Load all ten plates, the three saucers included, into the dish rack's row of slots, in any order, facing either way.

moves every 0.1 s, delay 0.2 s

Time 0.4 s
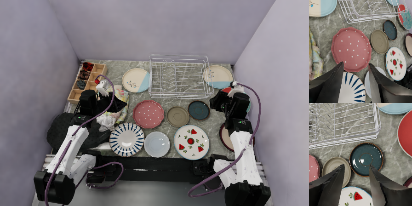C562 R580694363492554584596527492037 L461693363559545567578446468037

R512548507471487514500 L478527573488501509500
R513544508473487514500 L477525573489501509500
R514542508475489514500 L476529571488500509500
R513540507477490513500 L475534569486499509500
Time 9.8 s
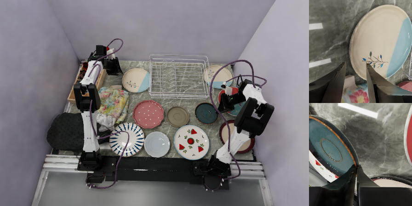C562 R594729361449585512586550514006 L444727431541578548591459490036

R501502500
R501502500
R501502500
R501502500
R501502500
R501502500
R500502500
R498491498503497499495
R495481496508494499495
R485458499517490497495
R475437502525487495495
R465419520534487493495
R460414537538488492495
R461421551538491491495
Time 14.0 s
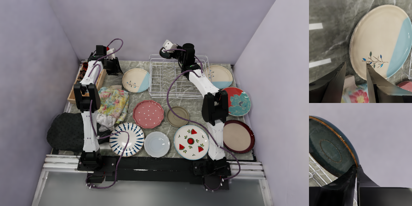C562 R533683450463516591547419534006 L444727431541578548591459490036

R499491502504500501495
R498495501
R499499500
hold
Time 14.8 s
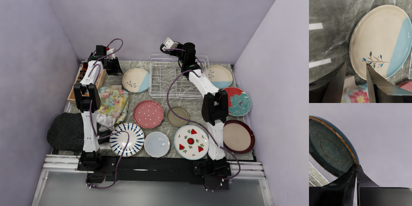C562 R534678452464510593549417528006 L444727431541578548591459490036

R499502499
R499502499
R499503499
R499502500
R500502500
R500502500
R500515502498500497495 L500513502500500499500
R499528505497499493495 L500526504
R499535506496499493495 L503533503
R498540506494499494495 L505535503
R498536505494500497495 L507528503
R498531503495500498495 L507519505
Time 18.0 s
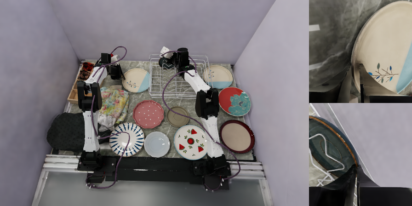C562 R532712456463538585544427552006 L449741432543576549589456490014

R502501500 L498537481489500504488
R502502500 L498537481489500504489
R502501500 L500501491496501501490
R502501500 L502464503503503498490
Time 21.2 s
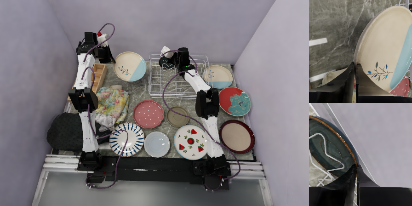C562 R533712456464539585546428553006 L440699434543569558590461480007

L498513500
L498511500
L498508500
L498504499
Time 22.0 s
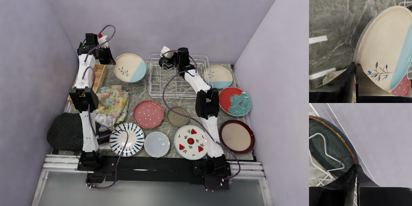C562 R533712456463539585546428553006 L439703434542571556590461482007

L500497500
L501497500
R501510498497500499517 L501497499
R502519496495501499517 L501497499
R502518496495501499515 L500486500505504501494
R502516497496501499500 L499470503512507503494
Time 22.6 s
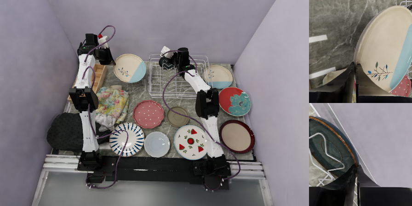C562 R533713456463539584545428553020 L439705433542573555590461483007

R507509492497501500500 L502444506522512507494
R511502487499501500500 L506420508532516510494
R516496475499501501500 L518400511539518513494
R522482466500502503500 L530388512544519515494
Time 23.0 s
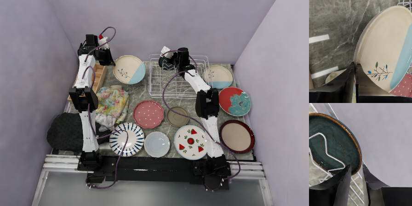C562 R533715455463540584545429554022 L438703434542571557591466476007

R535460464502512511514 L545393514544518517494
R544453464501521519514 L557407515542518519494
R551459472500530526511 L566427515538517520494
R557471478498536529500 L566442515535515520494
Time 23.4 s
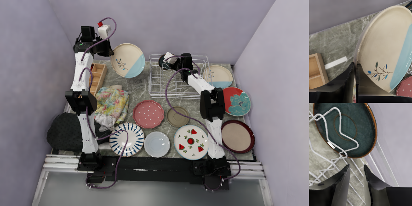C562 R540714444466543583551434555035 L446676437544553572588489454007

R559484483496538531500 L562444515537513520494
R559494482494539532500 L558437515540511519494
R558500479493539532500 L558431516544510518494
R558500476492539532500 L560424517548510516494
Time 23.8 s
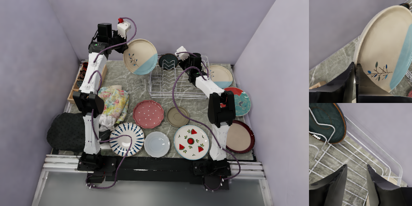C562 R554707439483538591580452535035 L468671439551544574577514438007

R558498475493539532500 L563440521548511514494
R558498473494539531500 L565458523546511513494
R557502472494539531500 L566469521546512509494
R556506470494539531500 L568474520547513505494
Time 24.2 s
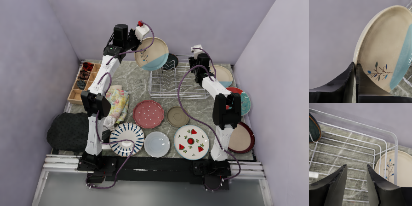C562 R569705436502539592598480506035 L489665441559529575563542434007

R554508469494539531500 L561482520545512499494
R553510467494540530500 L555488519543510495494
R551508468495540530500 L534474513536505493494
R549506468496539530500 L515452508531499492494
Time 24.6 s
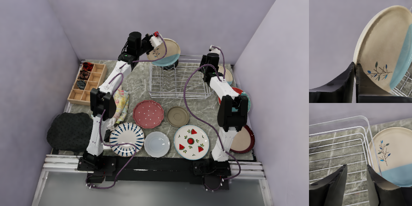C562 R584704432521544587596508473035 L508669444570510570552560439007

R546505470498539530500 L503439504527497492494
R545502472499539530500 L499432500525496492494
R541510472499540530500 L498438500523496493494
R537518472497540529500 L498445499520496494494
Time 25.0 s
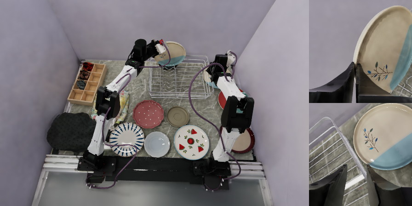C562 R597708426534555576575532443035 L513672446573501568552564443007

R532532470494539530500 L498448499519496495494
R527543468492539530500 L498450499518496495494
R522549468491538531500 L498452499517496496494
R516555467490537532500 L498456498515497496494
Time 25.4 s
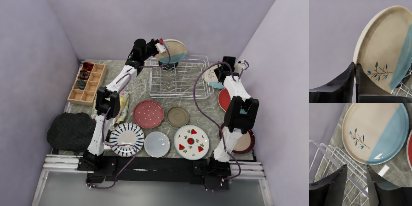C562 R607710421541565564540551424035 L513669446573498569553566446007

R512553469490534529500 L497461498513497496494
R509546470491531526500 L498468498510498496494
R505534474492522517500 L499477497507499497494
R502525477492514509500 L500484497504500498494
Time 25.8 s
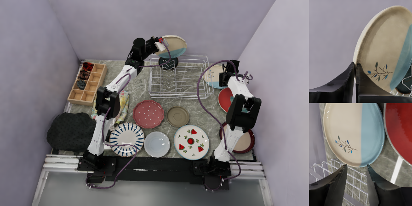C562 R612722415539578549499553415035 L512662447570489570556569454007

R500519480492508504500 L501490497
R500519481492505502500 L502495497
R500518481492504501500 L501496497
R500518481492503501500 L500497498
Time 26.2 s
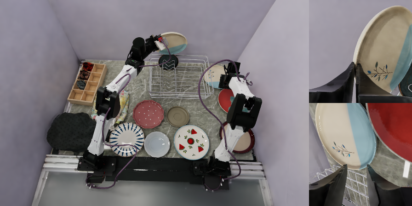C562 R613724414538581546487553416035 L512659447570485570558570457007

R500518481492503500500 L499497498
R500518482492502500500 L499498499
R501514485493502500500
R502506492496501499500 L499503500
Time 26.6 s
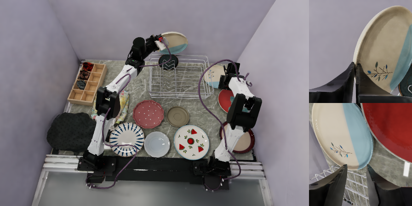C562 R612727411537583542485550415035 L512657446570485570558570458007

R503502497 L500506501
R503501499 L500506501
R502500500 L500506501
L500506501
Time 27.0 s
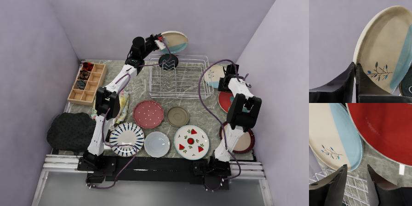C562 R612728409537584539484547413035 L512656446570484570558570458007

L500506501
L500506501
L500506501
L500506501
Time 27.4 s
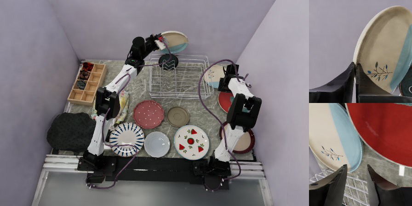C562 R613728409538584539484547413035 L512656446570484570558570458007

L501505501
L501505501
L501505501
L500504501
L500503501
L500503501
L501503500
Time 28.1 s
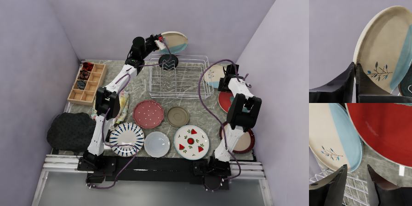C562 R613728409538584539484547413035 L512657446570485570558570457007

L501503500
L500502501
R499512507501500499500 L502517504496501500494
R498525513502500498500 L504532508493501500494
R498525513 L505532508493501500494
R498528511 L506542510491501500494
R499522511 L508553512489501500494
R499515513 L508560513488501501494
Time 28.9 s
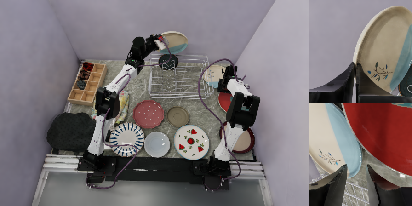C562 R614735411539584538484547413035 L512657446570485570558569457007

R499515512 L508565514488501501494
R499513510501500500495 L507563513489501502494
R499511507499500500495 L506558512490501502494
R499511505498500500491 L506557510491501502494
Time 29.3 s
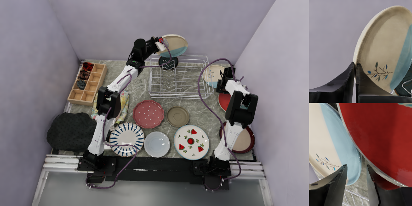C562 R614738414539583541484549414035 L513665448570489570558567453007

R499509505498500499495 L505559508491501501494
R498509505498500499491 L500543502495502499494
R499509504498500499495 L495527497498503498494
R499509503498500500493 L495526495498503497494
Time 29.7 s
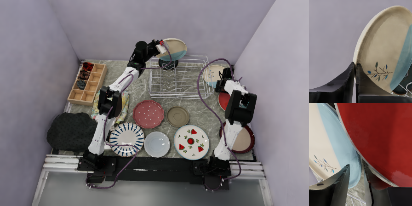C562 R614741415539583541484550415025 L514674449570494571556566450007

R500509503 L493518495499502497494
R499510502497500500495 L493515498499501496494
R498510502497499500500 L495515501498501497494
R497511501497499500500 L497517502497502497494
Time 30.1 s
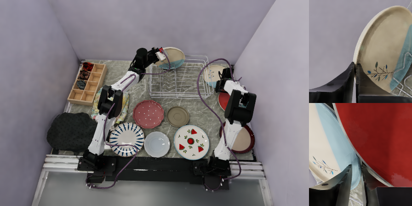C562 R614742415539583541484549414018 L514688448572500570554563445007

R497511500497499500500 L498523503496502498494
R497511500497499500500 L499525503495502498494
R497514498496499500500 L499525506493502498494
R497517496495499500500 L500526510491502498494
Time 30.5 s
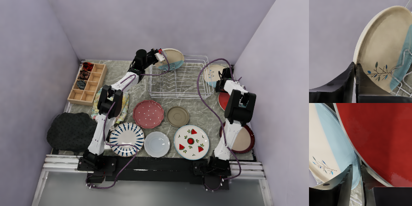C562 R614742416539583541484549414016 L513689448571500570555563444007

R496520494494499500500 L501524510492501498494
R496523493493499501500 L502523509493500499494
R495525491492499501500 L500524507494500499494
R495528489492499501500 L500525506494500500494
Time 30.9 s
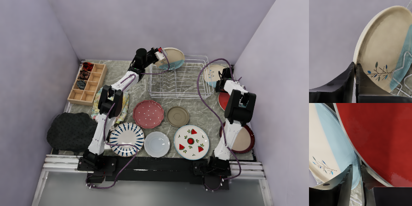C562 R614742416539583541484549414016 L513688449572500569555561443007

R495528489491499501500 L500525506494500500494
R495530487491499501500 L500525506494500500494
R495533486490499501500 L500525506495500500494
R494533485490499501500 L500525506495500500494
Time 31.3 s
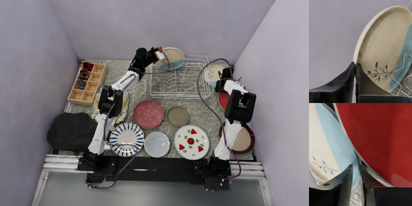C562 R614742416539583541484549414016 L513689449572501569555561443007

R494535484489499501484 L499525505495500500494
R494536483489499501484 L499519503496500500494
R495535484489499501491 L498508501
R494534482488499502493 L500506500
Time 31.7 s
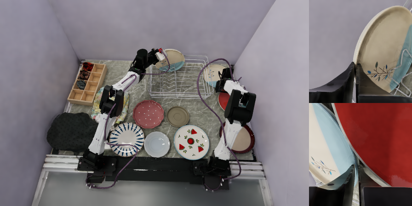C562 R614742416539582541484550415008 L513693450572502570556559441007

R494534481488499502493 L500505499
R494534481488499502493 L500505499
R493534481488499502493 L500505499
R493534481488499502493 L500505499
R493534481488499502493 L501505499
R493534481488499502493 L501505499
R493534481488499502493 L500504499
R493534481488499502494 L500504500
R493534481488499502494 L500504500
R493535481488499502494 L500504500
R493534481488499502494 L500504500
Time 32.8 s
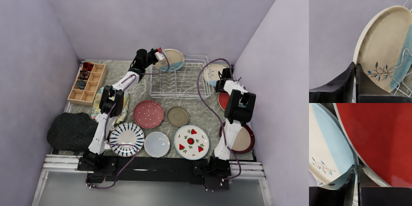C562 R614742416539582541484550415007 L513694450572502570556558441007

R494534481488499502493 L500504500
R493534481488499502494 L500504500
R493534481488499502494 L500504500
R493534481488499502494 L501504500
R493534481488499502494 L500504500
R493534481488499502494 L500504500
R493534481488499502493 L500504500
R493534481488499502493 L500504500
R493534481488499502493 L500504500
R493534481488499502494 L500504500
R493534481488499502494 L501504500
R493534481488499502494 L500504500
R503497502501500499493 L498507500499500501516
R513460523514501496494 L497510501498499502516
R520441522514501496494 L497509501499500502514
R526423520514501495494 L496507502
R530395519515501495494 L490501497501499501500
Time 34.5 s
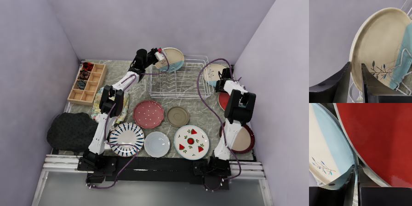C562 R614742416539582541485550415007 L514694450573502569555558440021

R531370518518501495494 L483495493503499500500
R523342515524499493493 L474498482501499500500
R513323511528496491493 L467493473500499501500
R499325502527491490492 L459488459491499500514
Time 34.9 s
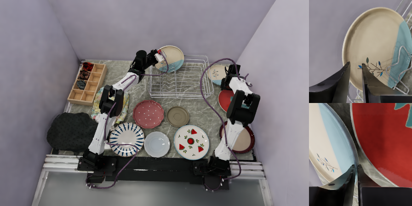C562 R623728416542582539485549414009 L512701448573505568553557438021

R491333497526488488491 L455487449482499500514
R479343494524481485491 L455488444473499499511
R468353490521475481491 L457497442464499500500
R462368493518471478491 L461507443459498500500
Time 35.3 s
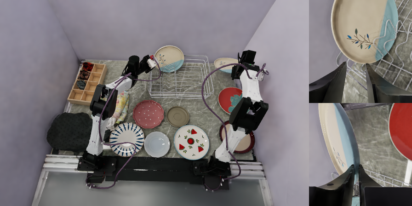C562 R623693414545573551497559419010 L499701436573517566553548430035

R457378496518468475491 L464518440454498501500
R453394502516466475491 L469526437452499502500
R454406505515466475491 L472527436452499502500
R456420509513467475491 L477534434451499503500
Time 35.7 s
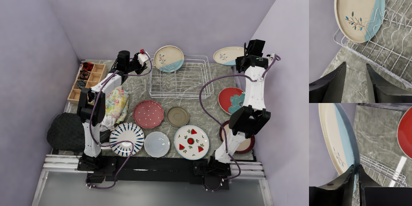C562 R615673411542566562529555422010 L488699425572537559554523419035

R458432514512468475491 L481539431450499503500
R458441517512468475491 L484544426449499503500
R457447519511468476491 L486548424448499503500
R456451520512468476491 L487549424447499503500
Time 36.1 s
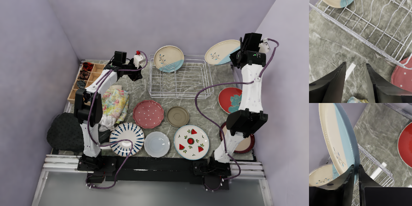C562 R603664412535561571562542434010 L482708411570560540555491417035

R455450520513468476491 L487549425447499503500
R455448519514468476491 L489542431452500503500
R454444520516468477491 L490533437458500502500
R454442522518468477491 L493521451470501502500
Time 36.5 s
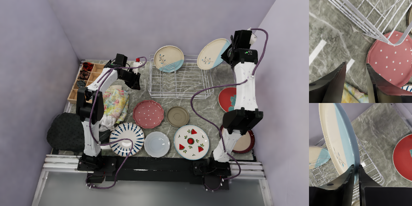C562 R592665414525561575586521454010 L479722395566574512557461428035

R453443521519468477491 L495513462480502503500
R452442523521468477491 L496505472487502502500
R452439525523468477491 L497502478490502501500
R450435527526468478491 L498502481491501501500
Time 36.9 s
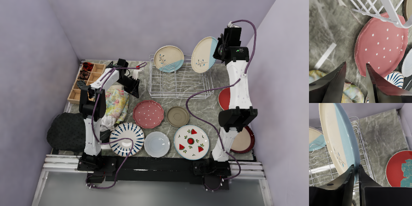C562 R581664416515559579598499482010 L477727387564576499558450436035

R450432527528468478491 L498502482492501501500
R449430526530468479491 L498502483493501501500
R448428524531468479491 L498502483493501501500
R447427524532468480491 L498502484493501501500
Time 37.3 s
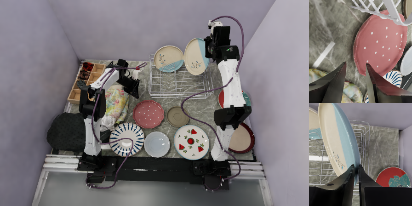C562 R569663421503555583596476512009 L477727386564577497559449437035

R446425524534468480492 L499502486494501501500
R446424522535468481492 L499502489496501500500
R446424519536467481492 L500502493
R446423517536467481492 L501501496
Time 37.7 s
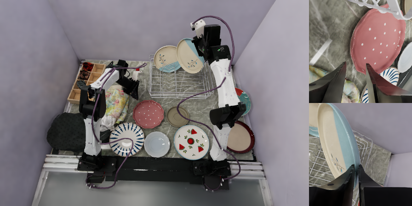C562 R557661426490550586581455536009 L476727383563577494559446440035

R445423515537467481492 L501499499
R445425513538467482492 L501498501
R445426510538467483492 L501499501
R449426507537470486492 L501498502
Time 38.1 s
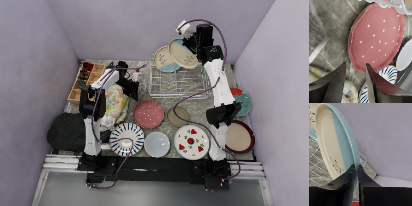C562 R546659430474545585556435551009 L476728382563577492559445441035

R452431506536472488492 L501498502
R466447508527481493492 L500498502
R478460508520488497492 L500498502
R486458506518493501493 L500498502
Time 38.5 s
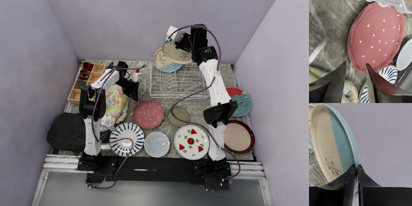C562 R536658432461541582531422554008 L476728382563577491559445440035

R489452504518494503493 L501498502
R490444501519495505493 L501498502
R490442501519495505493 L501498502
R490442500519495506493 L500498502
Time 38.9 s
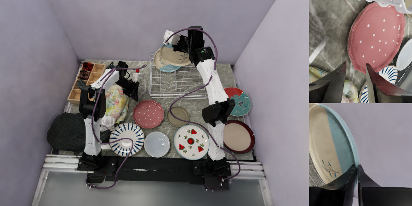C562 R535662434460544581527422556008 L476728382563577492559445440035

R490442500519495506493 L500498501
R490444500518495506493
R491445500517496506493
R493450500516497506493
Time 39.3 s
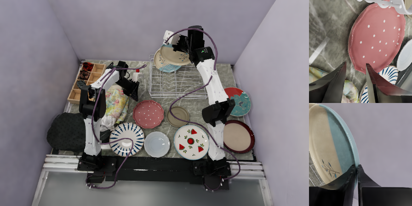C562 R534660434459542581526420555008 L476728382563577492558445440035

R495462501513498505493
R496481501507499503493
R498491499503500501493
R501495498
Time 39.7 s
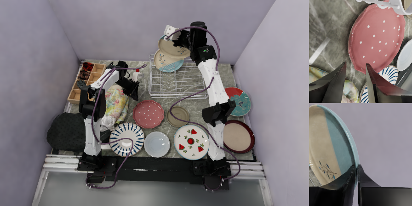C562 R533649435455531584527415546007 L476727382564577492558446440035

R502497498
R503498498
R503498499
R503499499
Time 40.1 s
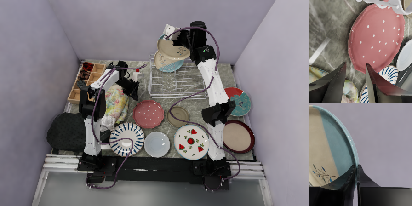C562 R532648435454529584528415544007 L476727382564577492558446440035

R502500500
R502501501
R502501501
hold
R496512506500498497494
R491523513500495494494
R491522512500495494494
R488531516500493492494
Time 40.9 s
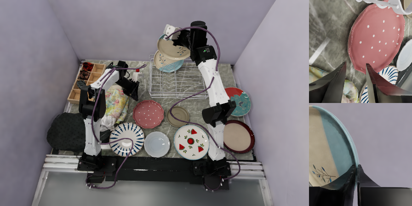C562 R532647435454528584526414544007 L476727382564577492558446440035

R485539520499492492494
R483545522499491492494
R484545521498493493494
R486546520497493494494
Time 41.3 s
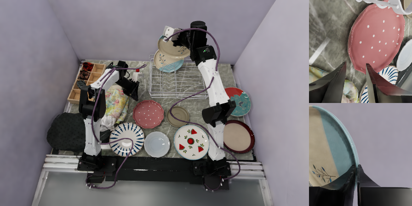C562 R531648436452528583520411541007 L476727382564577492558446440035

R487544519497494494494
R487544518497494494494
R487545518496494494494
R488547518495495495494
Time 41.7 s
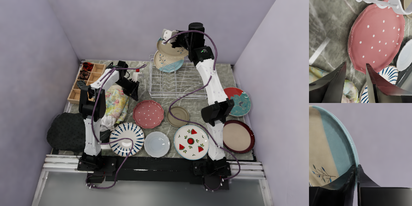C562 R529651438450529582515410541007 L476727382564577492558446440035

R488546517495495495494
R489543516496495495494
R489538514497495496494
R490534513497496496494
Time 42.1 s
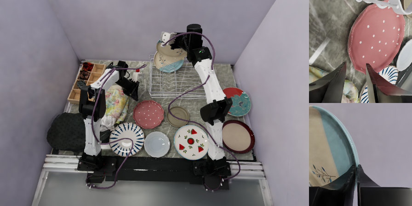C562 R528655440449531580512410542007 L476727382564577492558446440035

R491534513496496497494
R492535512495497497494
R492534512495497497494
R493530510496497498494
